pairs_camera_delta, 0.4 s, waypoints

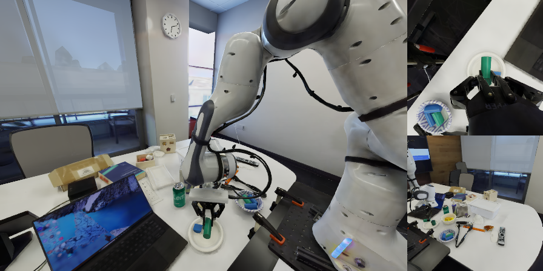R 19 358 580, 0 100 10, -99 -1 13, 29. Camera 612, 3 -94 -34

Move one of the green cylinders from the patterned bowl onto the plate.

position x=-3 y=+38 z=+13 rotation rx=+0.9 ry=+1.0 rz=+0.4 grip=-28
